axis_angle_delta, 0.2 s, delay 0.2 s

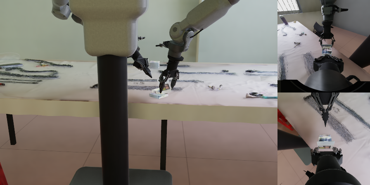R 178 -235 42, 17 20 -97, 75 -66 -1, 78. L 250 -155 94, -50 -58 -64, -76 65 0, 0. Camera -1217 -235 465, 95 9 -30, 10 -100 0

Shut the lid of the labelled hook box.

right position: 1.4 1.5 -1.5; rotation: 0.44 -0.86 -0.28 1.3; gripper: 7.2
left position: -2.7 -2.9 2.0; rotation: 0.00 0.00 -1.00 1.1
